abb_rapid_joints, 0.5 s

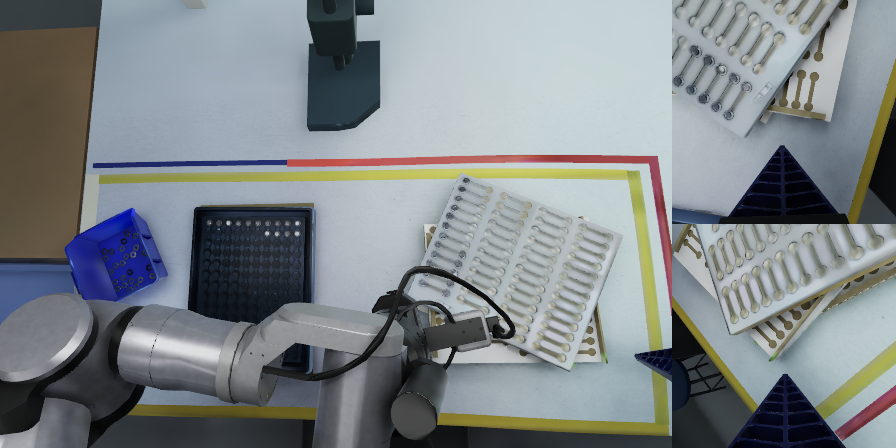R joints 16 -80 3 -104 -102 64 -136, 202 -372 81, 3 46 -89, 68 -66 -32, 0. L joints -62 29 -72 -116 50 80 69, 235 -53 83, 7 -29 -95, -98 -22 0, 0. Camera 305 1 717, 14 10 -99, 1 -100 -10
T_ROB_R: MoveAbsJ [15.9,-80.0,3.1,-104.1,-102.1,63.7,-135.8], vmax, fine, tool0;
T_ROB_R: g_MoveTo 0.0;
T_ROB_L: MoveAbsJ [-61.7,29.1,-72.4,-116.4,50.0,79.9,69.0], vmax, fine, tool0;
T_ROB_L: g_MoveTo 0.0;

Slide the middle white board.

T_ROB_L: MoveAbsJ [-61.7,28.7,-72.2,-116.3,49.7,79.8,68.6], vmax, fine, tool0;
